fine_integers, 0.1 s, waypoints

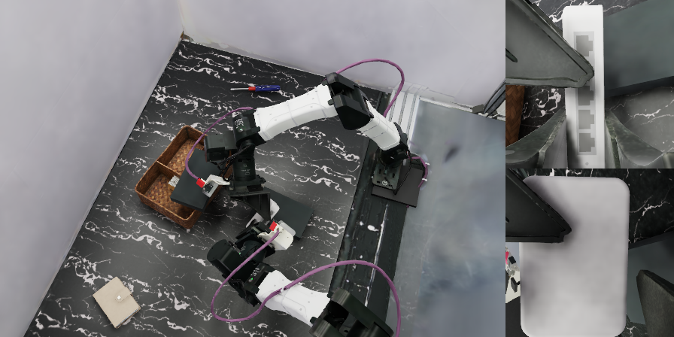R 308 12 113, -31 73 -61, 33 -53 -79, 90. L 300 53 111, -4 -95 -31, -86 19 -47, 22. Camera 193 420 1166, 14 -44 -89, -95 -31 0
30757,1187,11325,-21684,-5523,1699,9014,29965,5256,11086,10385,-18655,13275,2235

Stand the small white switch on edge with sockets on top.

31352,-221,12551,-21715,-5471,1765,9034,29914,5258,11088,10266,-18621,13267,40
